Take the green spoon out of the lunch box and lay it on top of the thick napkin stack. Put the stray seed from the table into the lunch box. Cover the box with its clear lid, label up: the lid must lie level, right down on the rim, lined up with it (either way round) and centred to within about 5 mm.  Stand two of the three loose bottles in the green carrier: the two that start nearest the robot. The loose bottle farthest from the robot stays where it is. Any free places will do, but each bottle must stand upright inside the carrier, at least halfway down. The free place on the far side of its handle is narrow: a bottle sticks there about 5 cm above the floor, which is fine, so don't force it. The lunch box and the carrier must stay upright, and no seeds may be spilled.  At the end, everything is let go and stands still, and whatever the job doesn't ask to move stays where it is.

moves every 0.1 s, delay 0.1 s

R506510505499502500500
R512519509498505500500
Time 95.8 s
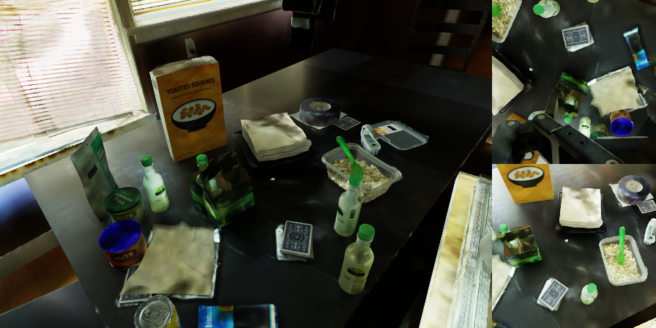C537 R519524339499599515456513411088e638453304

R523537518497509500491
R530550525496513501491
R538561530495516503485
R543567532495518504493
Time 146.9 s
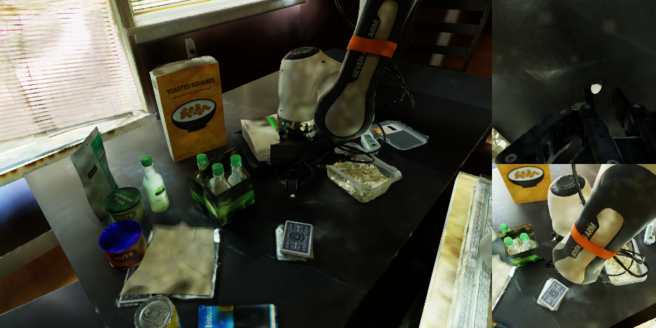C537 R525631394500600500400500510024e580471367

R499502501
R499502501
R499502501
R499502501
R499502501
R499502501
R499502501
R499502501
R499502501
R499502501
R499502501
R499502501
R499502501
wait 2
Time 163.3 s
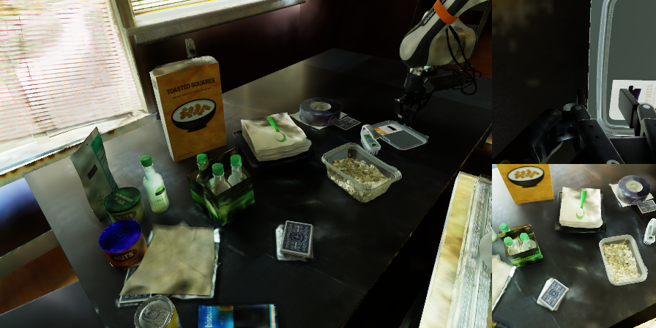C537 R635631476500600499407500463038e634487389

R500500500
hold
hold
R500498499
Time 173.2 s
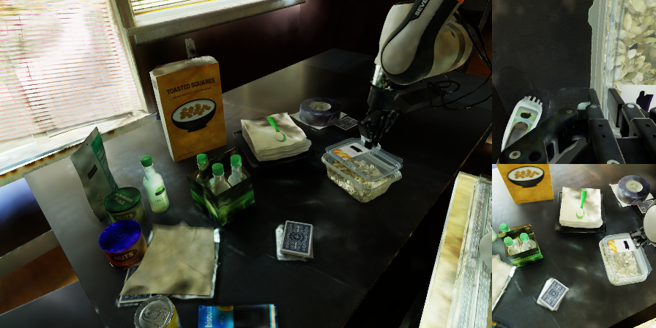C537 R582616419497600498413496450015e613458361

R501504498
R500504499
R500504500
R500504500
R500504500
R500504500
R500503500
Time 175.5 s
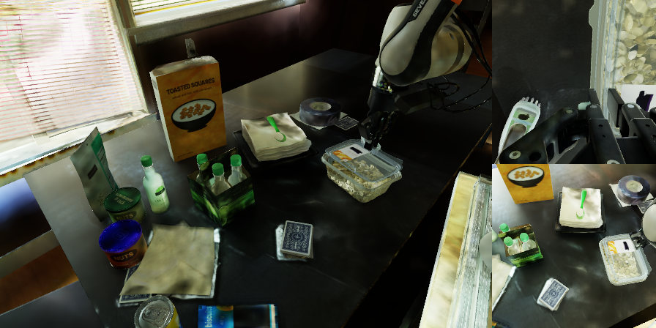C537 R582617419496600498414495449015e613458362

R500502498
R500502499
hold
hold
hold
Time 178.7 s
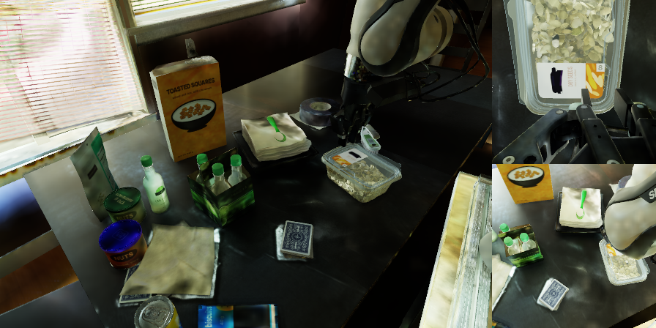C537 R560605407498600501414498448029e606452348

R499494493
R502494495
R503494496
R504494496
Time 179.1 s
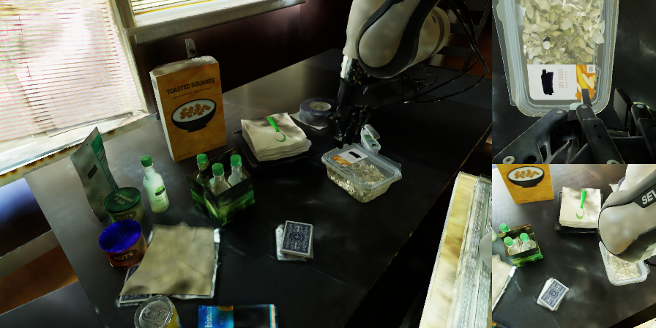C537 R558605406498600501414498449029e606452347

R504494496
R503494497
R503495498
R503497499
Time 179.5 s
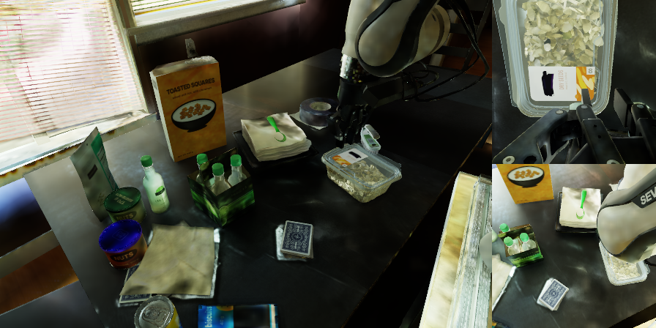C537 R559604406500600501414500449029e605452345

R503499500
R502501500
hold
hold
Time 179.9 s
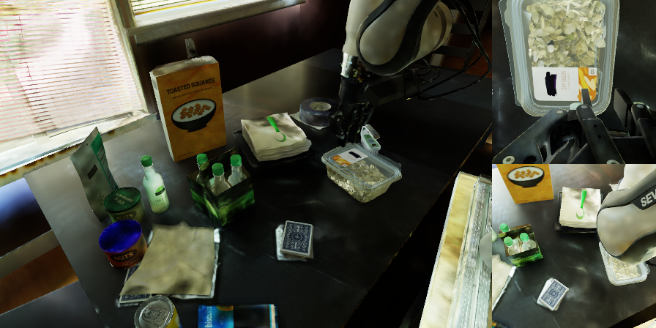C537 R560603405501600501414501449029e605451344

R498502500
R498501500
R498501500
R498501500
R498501500
R498501500
R498501500
R498501500
R498501500
R498501500
R498501501
R498501501
R498501501
R498500501
R498500502
R498500502
R499500502
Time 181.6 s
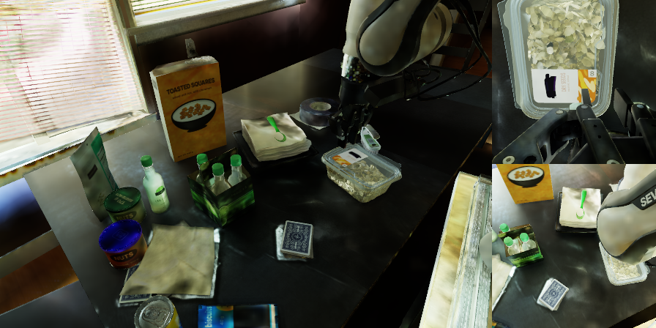C537 R560604405501600501414501449029e605452344

hold
hold
hold
hold
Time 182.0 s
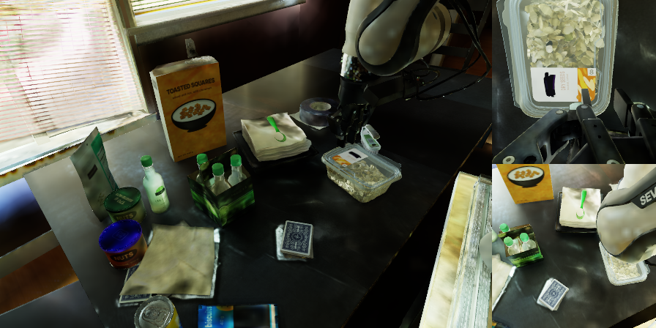C537 R559604405500600500414501449029e605452345

hold
hold
hold
hold
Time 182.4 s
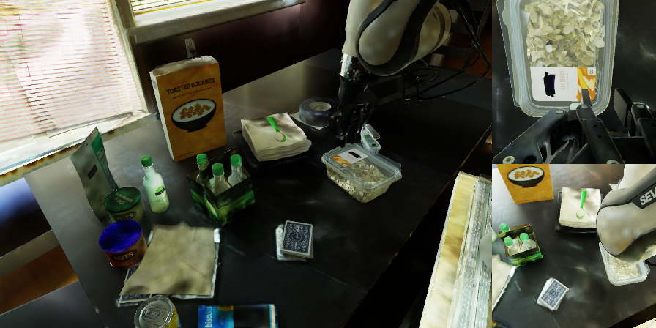C537 R559604405500600501414500449029e605452345

hold
hold
hold
hold
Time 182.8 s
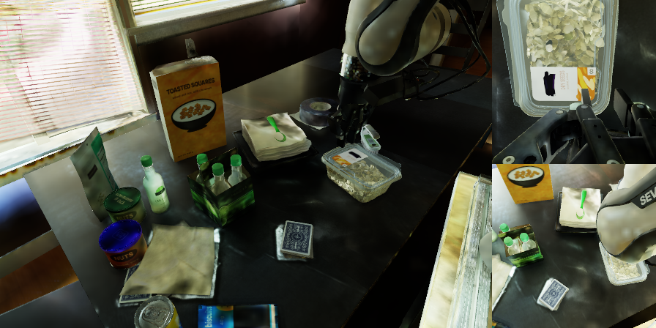C537 R559604405500600501414500449029e605452345

hold
hold
hold
hold
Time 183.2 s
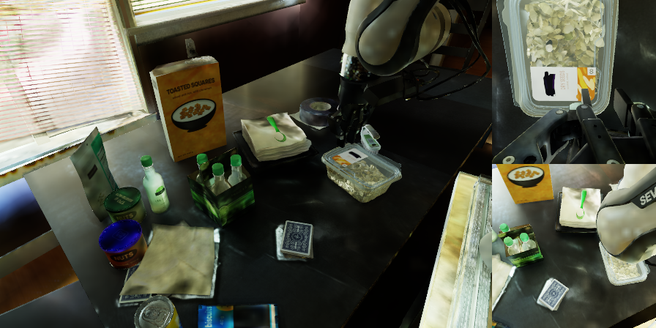C537 R559604405500600501414500449029e605452345

done
